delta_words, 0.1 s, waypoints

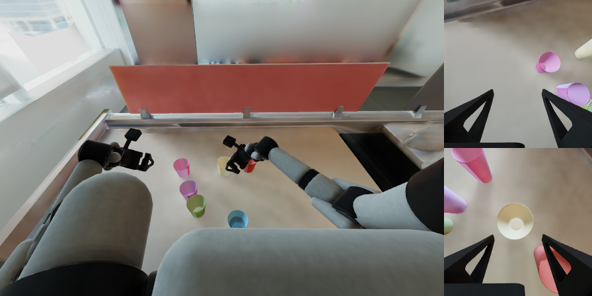R 45 604 496, -49 82 29, 51 0 86, 89. L -330 523 440, 16 82 55, 96 0 -27, 89. Base. Camera 706, 0 72 70, 100 1 0

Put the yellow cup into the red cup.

R left 23 down 21 near 4 tipaway 0 L near 1 tipaway 1 B500500500
